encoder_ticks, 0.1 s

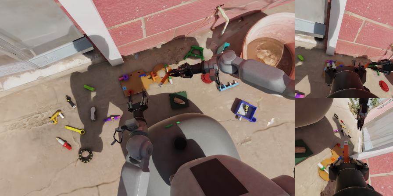R joints -22 42 -47 73 -23 38 -6, 448 -74 182, 19 85 -48, 59 29 75, 20. L joints 86 -68 -12 -122 -43 27 -29, 403 124 257, 78 -18 -60, 0 -96 29, 62. Camera 312 99 1142, 5 -2 -100, -32 -95 0
1798,2524,1512,2878,1792,2475,1976,20,3026,1274,1913,663,1562,2353,1722,62

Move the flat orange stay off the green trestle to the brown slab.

1830,2551,1507,2846,1704,2543,2005,0,3025,1263,1919,656,1550,2357,1709,58
